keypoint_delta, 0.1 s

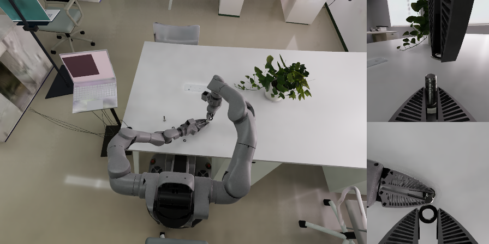R 222 1175 745, 0 100 0, 69 -1 73, 33. L 205 1256 754, 82 26 50, 52 0 -85, 18. Camera 1293, 2 86 51, 100 -3 0

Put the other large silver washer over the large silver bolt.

R500500500504500503497500496 L501506499491499516510499486
